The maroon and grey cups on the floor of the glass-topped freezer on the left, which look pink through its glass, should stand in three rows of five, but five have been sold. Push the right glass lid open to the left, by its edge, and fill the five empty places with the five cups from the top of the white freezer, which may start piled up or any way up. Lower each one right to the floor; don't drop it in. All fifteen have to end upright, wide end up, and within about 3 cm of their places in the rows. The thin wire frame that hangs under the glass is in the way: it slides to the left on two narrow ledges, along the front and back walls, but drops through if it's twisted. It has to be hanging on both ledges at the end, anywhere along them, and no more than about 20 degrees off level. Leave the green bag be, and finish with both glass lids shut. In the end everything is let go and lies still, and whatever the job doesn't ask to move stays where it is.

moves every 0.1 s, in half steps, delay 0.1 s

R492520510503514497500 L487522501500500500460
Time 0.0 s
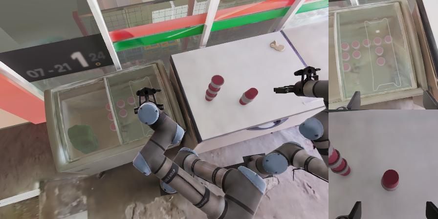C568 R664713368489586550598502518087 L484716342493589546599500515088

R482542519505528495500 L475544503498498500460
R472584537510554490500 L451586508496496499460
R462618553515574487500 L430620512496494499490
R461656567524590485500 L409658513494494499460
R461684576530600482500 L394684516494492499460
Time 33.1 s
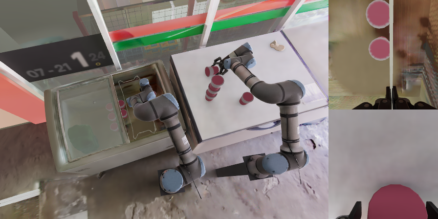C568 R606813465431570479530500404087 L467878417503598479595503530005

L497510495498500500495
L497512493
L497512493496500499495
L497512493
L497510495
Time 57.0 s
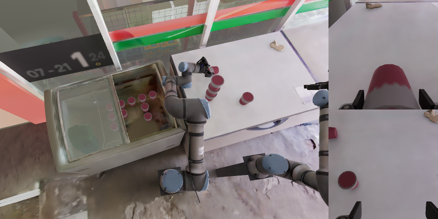C568 R713720377489586550598502518087 L604803462582550526530500405077

L500500500500500500460
L500500500500500500460
L500500500500500500460
L496476499
L494452499
L455430490500502510490
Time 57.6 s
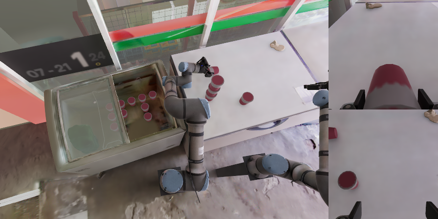C568 R713720377489586550598502518087 L604803462582550526530499405076

L415412486501502516490
L360420476500502529490
L317432467500502537490
L286444460499502541490
L268454456501504545490
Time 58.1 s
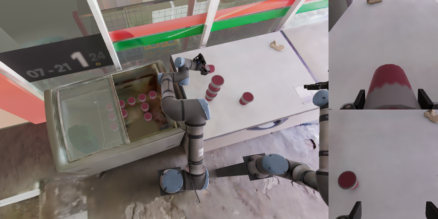C568 R713720377489586550598502518087 L590793460577559525529502404076

L259464452500504549490
L255474451497506553490
L253490449496508556490
L251502449495508562490
L253520449492510566490
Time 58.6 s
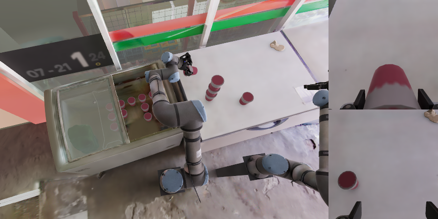C568 R713720377489586550598502518087 L551789453557579522525509404076

L254536447491510572490
L258554448488512575490
L260568448487512579490
L265586450484514583490
L271598451484514584490
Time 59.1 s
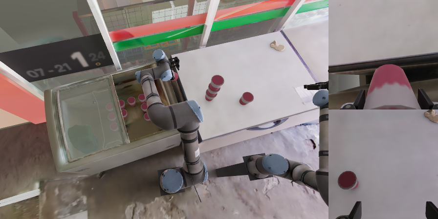C568 R713720377489586550598502518087 L515798445524596515515511402076

L281614455484514583490
L286630456485514579490
L298642461486512573490
L308654463486510565490
L321668466488508557490
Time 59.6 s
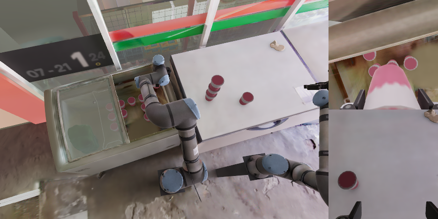C568 R713720377489586550598502518087 L483817439485599507504507400076

L331678470489508549490
L346690473492506537490
L358700478494504529490
L371708480496502520490
L383716485497502512490
